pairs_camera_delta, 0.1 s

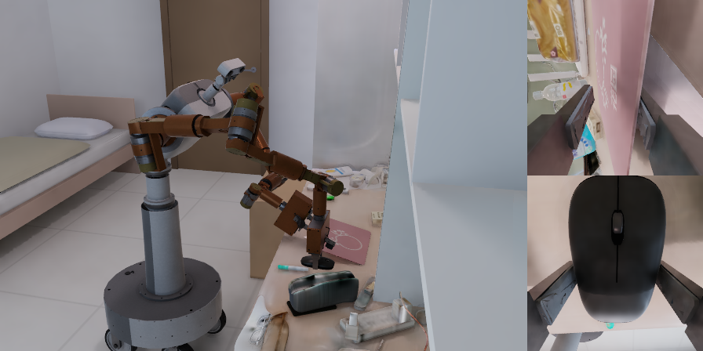R 176 278 1572, 0 94 34, -30 32 -90, 58. L 205 201 1806, 84 54 -7, -46 78 43, 28. Base. Camera 861, 0 -94 -34

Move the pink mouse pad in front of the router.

R: position x=+0 y=+0 z=+0 rotation rx=+0.0 ry=+0.1 rz=+0.0 grip=-5 | L: position x=+2 y=+6 z=+4 rotation rx=+1.7 ry=-1.9 rz=+4.5 grip=+9 | base forward=+0 left=+0 turn_left=+0.0
